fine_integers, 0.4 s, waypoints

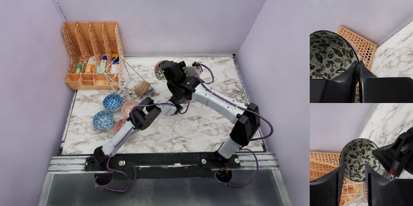R 405 -59 273, 90 -21 -37, -43 -48 -77, 37. L 469 -52 164, 95 23 21, 29 -41 -86, 5. Camera -172 45 941, 50 -1 -87, -2 -100 0
40466,-5894,27255,-19088,13012,-14528,3721,46933,-5176,16411,-13989,6278,-15008,460

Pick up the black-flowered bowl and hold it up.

40465,-5895,27257,-19086,13014,-14531,3556,44984,-7171,17599,-14720,5928,-15282,0
